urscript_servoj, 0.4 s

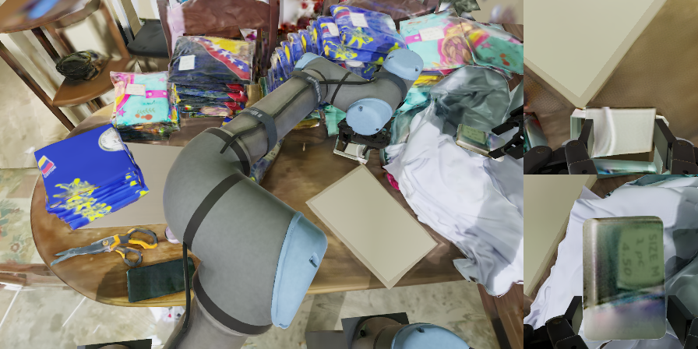R joints -120 -95 -102 -73 105 -88, 416 -618 231, 13 22 -97, 84 -54 0, 73. L joints -132 -144 -48 -78 90 -201, 522 -349 79, -1 0 -100, 38 93 0, 54. Camera 77 -3 766, 48 -8 -87, -9 -100 4
servoj([-2.0865, -1.6573, -1.7736, -1.2721, 1.8340, -1.5332]) # right
rq_move(43) # right
servoj([-2.3065, -2.5086, -0.8429, -1.3658, 1.5698, -3.5072]) # left
rq_move(99) # left

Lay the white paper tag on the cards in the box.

rq_move(94) # right
servoj([-2.2918, -2.6164, -0.6440, -1.4632, 1.5645, -3.4398]) # left
rq_move(128) # left
